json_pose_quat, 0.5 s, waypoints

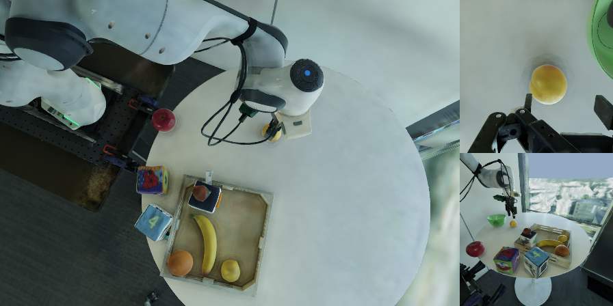R 630 162 90, -3 2 -100, 16 99 2, 77. Camera 610 -154 977, -8 19 -98, 92 40 0
{"arm": {"position": [0.630, 0.162, 0.090], "rotation": [0.017, -0.080, -0.997, -0.010], "gripper": 0.077}}

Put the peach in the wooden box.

{"arm": {"position": [0.628, 0.150, 0.027], "rotation": [0.002, -0.083, -0.997, 0.001], "gripper": 0.076}}
